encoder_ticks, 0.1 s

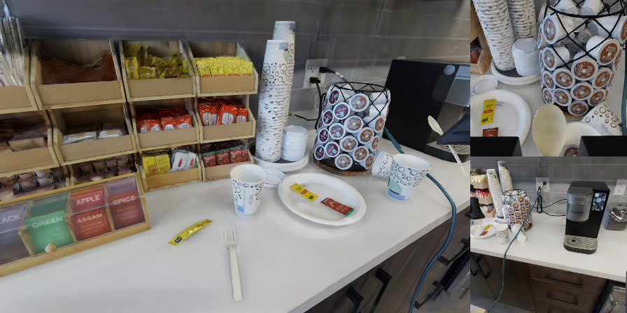R joints -21 76 55 -5 -24 -10, 391 -83 205, 91 8 -40, 8 -100 -3, 11. Camera 180 538 400, 79 -40 -46, -44 -90 2
1813,2913,2671,1990,1780,1937,11

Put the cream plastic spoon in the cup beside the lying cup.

1763,2929,2612,2225,1642,1945,8
